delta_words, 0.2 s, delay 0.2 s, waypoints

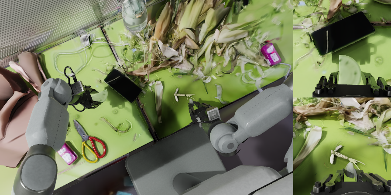R 191 1177 222, -23 81 53, 92 1 39, 22. L -208 1180 248, 36 92 16, 40 0 -91, 49. Camera 1230, 0 98 21, 100 0 0

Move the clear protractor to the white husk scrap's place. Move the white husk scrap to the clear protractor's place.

R left 110 up 10 away 20 tipaway 3 ccw 19 tipleft 4 close 4 L right 10 up 10 near 40 ccw 26 tipright 1 close 6
